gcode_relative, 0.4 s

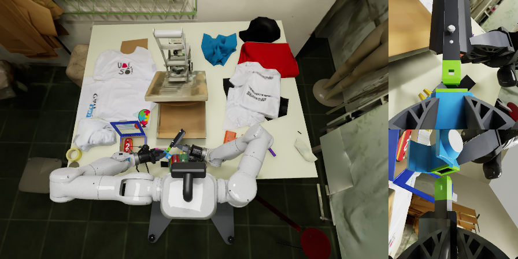R 266 91 205, 26 96 6, -34 3 94, 6. L 219 172 180, 30 -85 -43, -63 -52 58, 30. Camera -15 -31 1343, 32 2 -95, 2 -100 -1

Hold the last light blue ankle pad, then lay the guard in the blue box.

T1 G91 G1 X-3.2 Y2.8 Z-1.2 A0.0 B0.0 C0.0 S0.0
T2 G91 G1 X0.0 Y0.0 Z0.0 A0.0 B0.0 C0.0 S0.0
